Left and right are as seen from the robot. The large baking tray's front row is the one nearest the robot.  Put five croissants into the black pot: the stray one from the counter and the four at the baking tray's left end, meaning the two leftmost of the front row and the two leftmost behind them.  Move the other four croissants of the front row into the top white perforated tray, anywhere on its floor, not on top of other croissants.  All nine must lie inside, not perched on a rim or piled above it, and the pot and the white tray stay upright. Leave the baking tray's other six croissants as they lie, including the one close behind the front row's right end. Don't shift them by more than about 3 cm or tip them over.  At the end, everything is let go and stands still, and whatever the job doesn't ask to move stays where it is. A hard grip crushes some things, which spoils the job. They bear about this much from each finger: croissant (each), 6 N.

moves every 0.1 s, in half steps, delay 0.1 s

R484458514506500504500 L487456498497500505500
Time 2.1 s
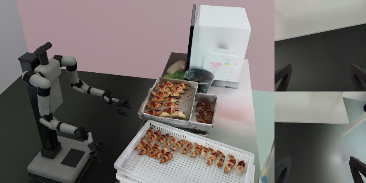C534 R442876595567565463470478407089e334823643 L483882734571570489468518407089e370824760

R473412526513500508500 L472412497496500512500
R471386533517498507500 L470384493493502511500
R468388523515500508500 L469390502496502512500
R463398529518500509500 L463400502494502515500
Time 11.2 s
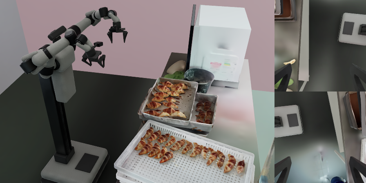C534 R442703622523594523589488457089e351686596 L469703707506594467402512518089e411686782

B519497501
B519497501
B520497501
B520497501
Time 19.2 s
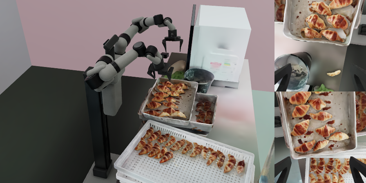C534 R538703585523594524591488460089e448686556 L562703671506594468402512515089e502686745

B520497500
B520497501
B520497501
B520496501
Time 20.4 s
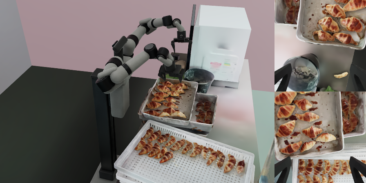C534 R552703580523594524591488460089e462686551 L576703666507594468402512515089e516686739

B505498500
hold
hold
hold
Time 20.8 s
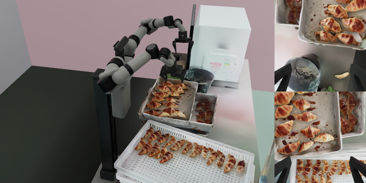C534 R554703579523594524591488460089e464686550 L578703665507594468402512515089e515686740

L490516524501508498493
L480534545505514496493
L478544562509514495500
L487526543505506496500
L485526542505506496500
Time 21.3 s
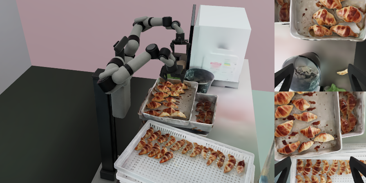C534 R554703579523594524591488460089e464686550 L574709672505595470404513525082e504683743

L478534546505514495500
L473540558507516496500
L487520541505508496500
L486520537505508495493
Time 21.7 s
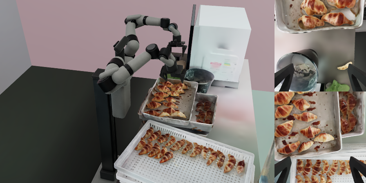C534 R554703579523594524591488460089e464686550 L569717682503596473407513535082e489677742

L479532543504514493493
L473540560507514494500
L487518541505508495500
L486520537505510495500e470502496
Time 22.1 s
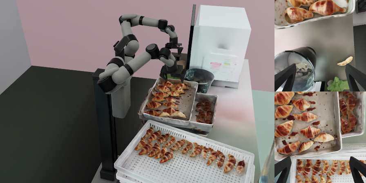C534 R554703579523594524591488460089e464686550 L565724690503597474411515543075e480675740

L480530545507516494500e465502495
L477534557507516494500
L491514540505508495500
L489522541503508497492
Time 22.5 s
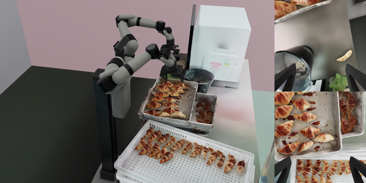C534 R554703579523594524591488460089e464686550 L561730697503597477417515553075e474675739

L482534547505516495492
L476544561507516496495
L486524539505508496500
L490526536503508497500
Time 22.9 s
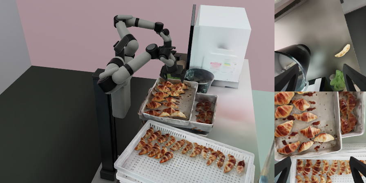C534 R554703579523594524591488460089e464686550 L557737706503598480423515562067e470675737

L485540544505516496500
L480552555506516498500
L489528534504510499500e497508505
L490530532504510499492e502508506
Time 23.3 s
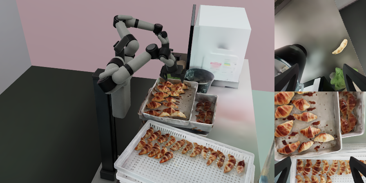C534 R554703579523594524591488460089e464686550 L554745714503598482429514569067e470675737

L491540536507518496492
L487556543505520496500
L491536527502512499500
L494536524504512499500
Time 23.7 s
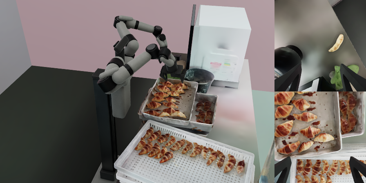C534 R554703579523594524591488460089e464686550 L552754721503599486437513577059e471677738

L496550528506518498500
L492562538506520498500
L496538522502512499500
L499538519502512499492
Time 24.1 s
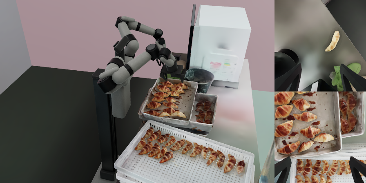C534 R554703579523594524591488460089e464686550 L550765728502599489446510584059e475679740

L502554522504518499492
L498568530506520500500
L500540515502514501500
L503540512502512501500
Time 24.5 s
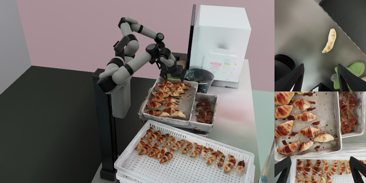C534 R554703579523594524591488460089e464686550 L551775732502600492455508589051e480681742

L507556517504516499500
L504572522504520501500
L501546512502512501500
L505542511502512501493
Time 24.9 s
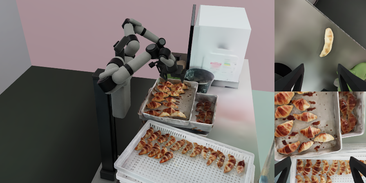C534 R554703579523594524591488460089e464686550 L551785736501600495465505594051e487684743

L507556517504516499493
L505568519504518501500
L500546508501512502500
L505534509502510501500
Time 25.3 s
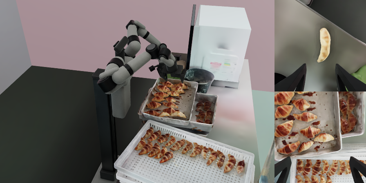C534 R554703579523594524591488460089e464686550 L553797739501600497475503597044e495688744

L503534512502510501500
L501536512502508501500
L500528506502506501500
L502522506502506499500
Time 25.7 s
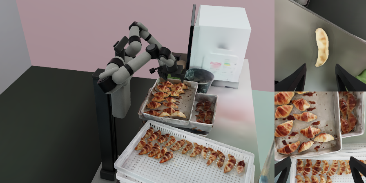C534 R554703579523594524591488460089e464686550 L554803741500600498480502598044e499691745

L502516506
L500516506501504502500
L500514506501506502500
L502514506
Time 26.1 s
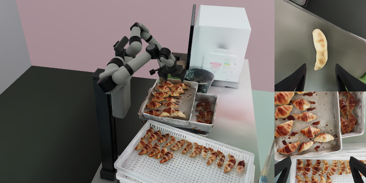C534 R554703579523594524591488460089e464686550 L554806742500600499483501599044e501692745

L501512504502504499500
L502508506
hold
hold
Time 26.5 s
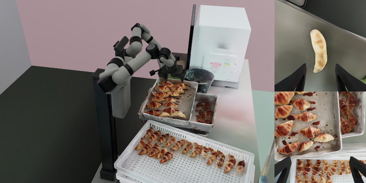C534 R554703579523594524591488460089e464686550 L554808742500600500485500599044e503694745

hold
hold
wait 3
L500504500
L500510500498498501500
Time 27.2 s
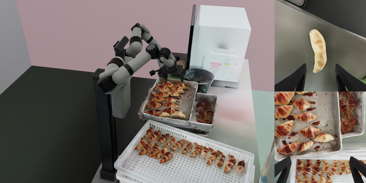C534 R554703579523594524591488460089e464686550 L554809743500600500485500599044e503694745

L499512498
L499512498500496500500
L501512498500494500500
L499510498
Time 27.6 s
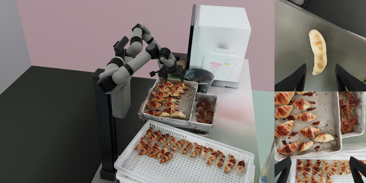C534 R554703579523594524591488460089e464686550 L555812742501600499484501599044e505695745

L500510500
L500512500500496500500
L500512500
L499512498499494502500
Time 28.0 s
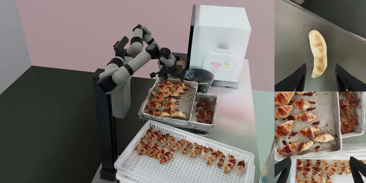C534 R554703579523594524591488460089e464686550 L555814743501600500482500598044e506696745

L499512498
L502510499
L502510499502496499500
L502512499
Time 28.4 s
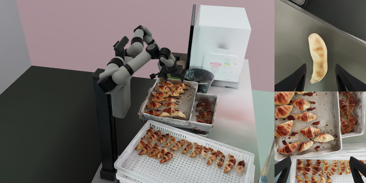C534 R554703579523594524591488460089e464686550 L555817742500600499480501598044e508698745

L502510499
L498510501
L500512500
L499510498
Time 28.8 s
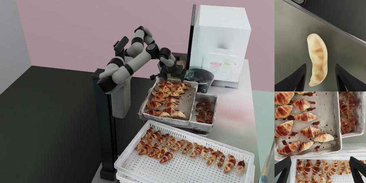C534 R554703579523594524591488460089e464686550 L555819743500600500479500598044e509699745

L499512498
L500512500
L500510500
L499510498
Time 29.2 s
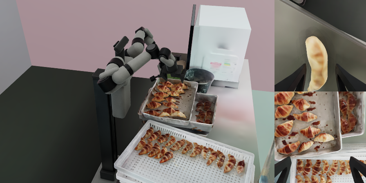C534 R554703579523594524591488460089e464686550 L555822743500600500478500598044e511701745

L501512498
L499510498
L499510498
L502512499
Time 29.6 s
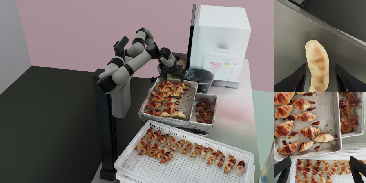C534 R554703579523594524591488460089e464686550 L555824742500600500478500598044e512703745

L500510500
L501504498
hold
L502498501
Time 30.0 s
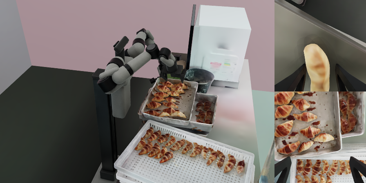C534 R554703579523594524591488460089e464686550 L555826742500600500478500598044e513704745

L500500500
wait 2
L500498500
L500496500
L500494500
L500494500
L502492499500500500482
L502492499500498500482
L502492499500498500486
L504492499500500500494
